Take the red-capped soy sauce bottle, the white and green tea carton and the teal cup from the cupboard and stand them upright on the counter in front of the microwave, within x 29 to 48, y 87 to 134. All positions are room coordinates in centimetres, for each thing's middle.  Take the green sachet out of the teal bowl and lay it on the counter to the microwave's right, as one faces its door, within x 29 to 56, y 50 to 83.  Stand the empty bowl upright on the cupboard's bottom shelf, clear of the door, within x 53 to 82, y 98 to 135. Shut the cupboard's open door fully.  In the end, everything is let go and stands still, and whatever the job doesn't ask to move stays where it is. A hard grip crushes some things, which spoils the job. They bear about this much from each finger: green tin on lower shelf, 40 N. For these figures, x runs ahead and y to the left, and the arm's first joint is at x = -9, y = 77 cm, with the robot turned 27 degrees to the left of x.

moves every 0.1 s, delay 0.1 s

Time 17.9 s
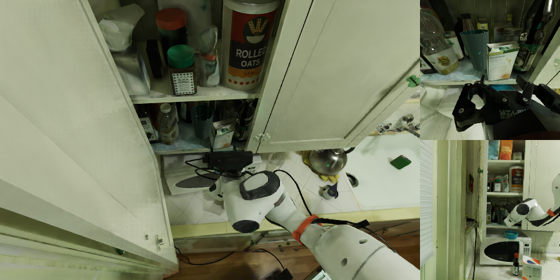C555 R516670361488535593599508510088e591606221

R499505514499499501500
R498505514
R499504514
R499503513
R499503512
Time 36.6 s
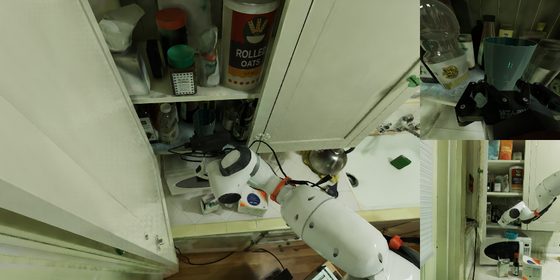C555 R496669382476526594597500525075e580613244

R506486495
R508488496
R508488496
R508490496
R507493496
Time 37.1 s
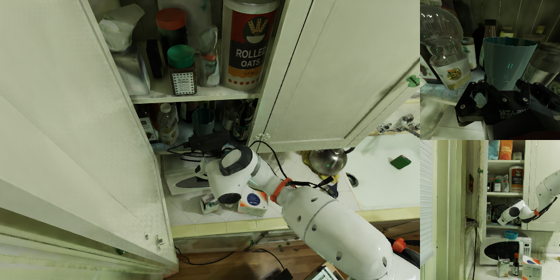C555 R496666381475525594597500525075e580612242

R505498497
R503501498
R502502500
R501501501
R501500502
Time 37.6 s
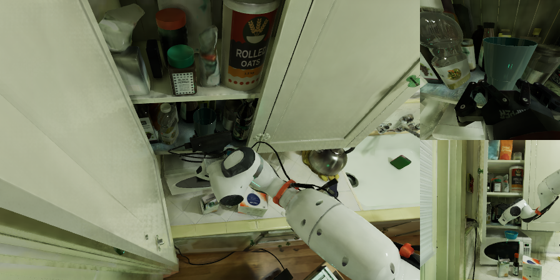C555 R497665380476525594597500525075e581611241

R500499503
R500499502
hold
hold
hold
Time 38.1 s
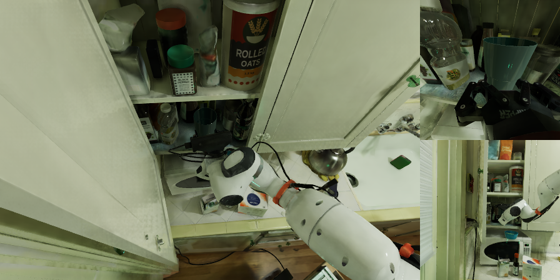C555 R498665380476525594597500524075e582611239

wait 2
R504500485
R509499468
R516497447500499501490
R523494431501498501490
R529492421
R532492416
R533492414502498501490
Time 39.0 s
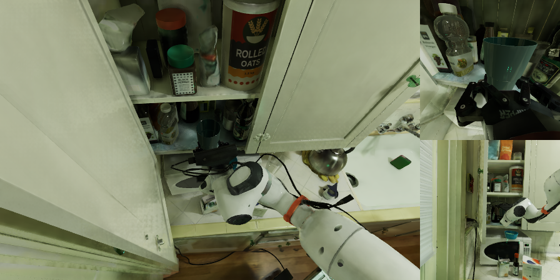C555 R502665363475526593596499526075e587607227

R532493414502498502490
R532494415502499502490
R531496415501499502490
R525506417501498502490
R519515419501497501490
